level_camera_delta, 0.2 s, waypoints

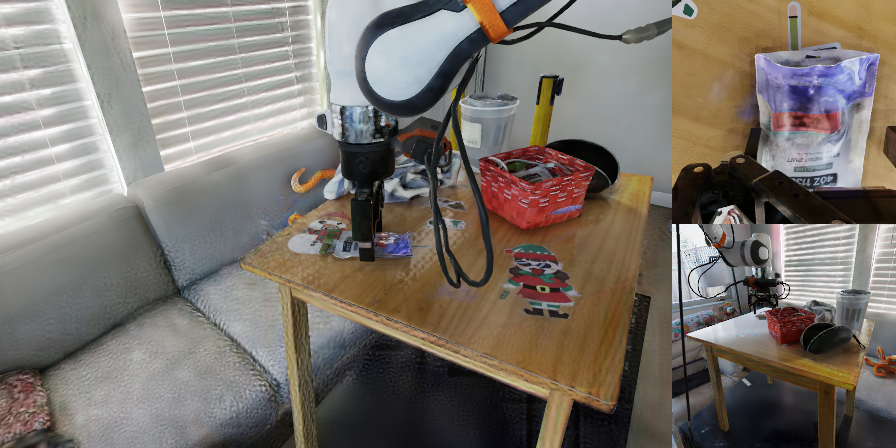R 30 338 557, 1 100 -4, -21 -3 -98, 87. Camera 348, -3 47 88, 100 7 0

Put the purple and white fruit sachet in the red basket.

R504504506504500501500
